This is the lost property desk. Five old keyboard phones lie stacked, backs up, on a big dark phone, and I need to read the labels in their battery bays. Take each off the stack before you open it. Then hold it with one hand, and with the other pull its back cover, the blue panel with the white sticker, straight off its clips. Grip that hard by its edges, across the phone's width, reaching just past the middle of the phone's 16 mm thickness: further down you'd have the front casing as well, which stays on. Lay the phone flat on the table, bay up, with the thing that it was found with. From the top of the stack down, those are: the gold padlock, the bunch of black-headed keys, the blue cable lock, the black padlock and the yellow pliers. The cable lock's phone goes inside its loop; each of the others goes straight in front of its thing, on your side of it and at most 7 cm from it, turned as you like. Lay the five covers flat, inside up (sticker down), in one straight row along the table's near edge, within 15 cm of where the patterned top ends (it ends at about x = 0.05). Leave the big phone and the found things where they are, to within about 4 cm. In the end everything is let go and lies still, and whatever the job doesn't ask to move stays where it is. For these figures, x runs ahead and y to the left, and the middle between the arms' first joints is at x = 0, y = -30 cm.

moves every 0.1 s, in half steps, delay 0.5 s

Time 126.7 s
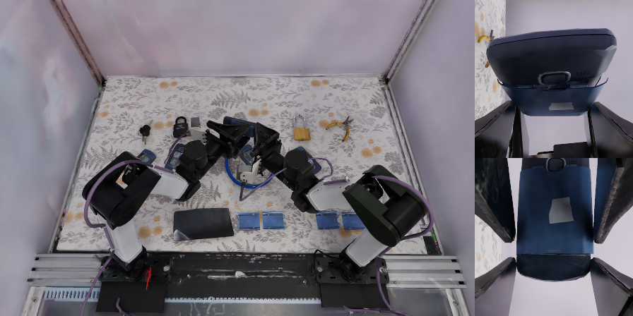C560 R507691384431506572504401512057 L504693387557496582502400494058

R505490507 L495512493
R505490507 L498506495
R504492505
R504496502
hold
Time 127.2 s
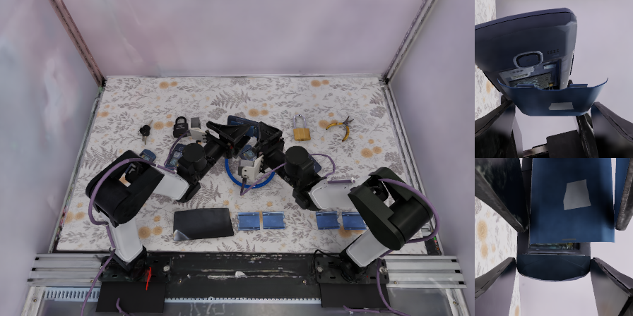C560 R509693385433511573505402519057 L504693386558492581500401490058

L499504502
L500504500
hold
hold
hold
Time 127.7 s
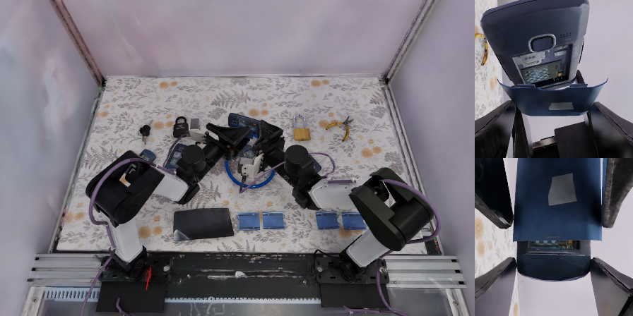C560 R509692386434510575506402519057 L503693385559491580502401488058

hold
R505502503497500501490 L496502495500500500490
R512504506 L493502492501502503490
R553518507480500512490 L489502474514512516490
R587532506467500521490 L487498460528522530490
R625552492447502534490 L488490449545534543490
R640578472432502542490 L487474446561542551490
R634600452420500547490 L496470446573548555490
R625612440414498550490 L501482445577552560490
